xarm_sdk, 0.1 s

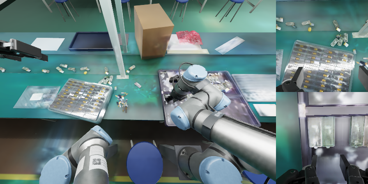R 355 -230 46, 0 0 -100, 3 -100 0, 39. L 374 374 408, 48 2 -88, 1 -100 -2, 88. Camera 125 0 640, 45 1 -89, 1 -100 0
right.set_servo_cartesian([355.4, -229.9, 45.8, -179.8, 0.2, 1.4])
right.set_gripper_position(374)
left.set_servo_cartesian([373.7, 374.1, 408.2, -178.9, -28.4, 0.2])
left.set_gripper_position(849)

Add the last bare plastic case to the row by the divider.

right.set_servo_cartesian([373.0, -210.4, 49.6, -179.8, 0.1, 6.4])
left.set_gripper_position(850)
